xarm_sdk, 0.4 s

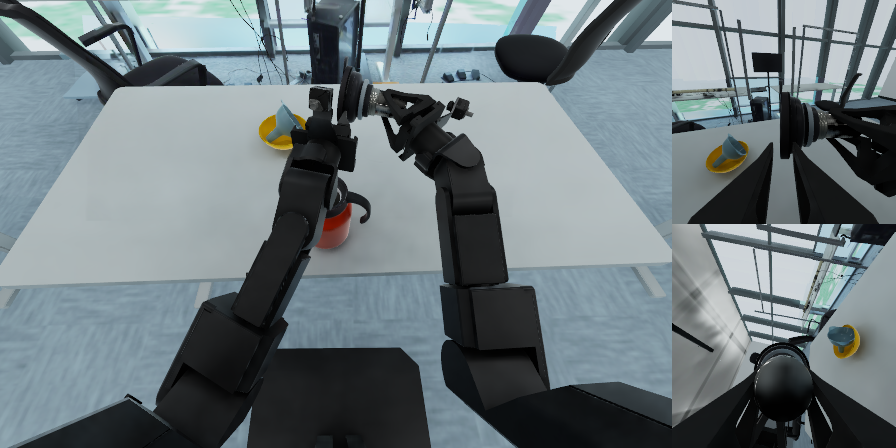R 644 -79 285, 78 61 13, 21 -6 -98, 41. L 608 14 285, 97 -26 -1, -26 -97 1, 22. Base. Camera 221 24 576, 50 -2 -86, -1 -100 1
right.set_servo_cartesian([643.6, -79.2, 284.6, -82.2, -9.9, -53.4])
right.set_gripper_position(352)
left.set_servo_cartesian([607.8, 13.9, 284.6, 133.7, -89.4, 31.4])
left.set_gripper_position(187)
base.move(0.0, 0.0, 0.0)

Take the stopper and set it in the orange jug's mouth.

right.set_servo_cartesian([643.9, -80.4, 284.5, -82.2, -9.9, -53.6])
right.set_gripper_position(0)
left.set_servo_cartesian([611.7, 9.4, 284.5, 238.1, -89.4, -73.8])
left.set_gripper_position(0)
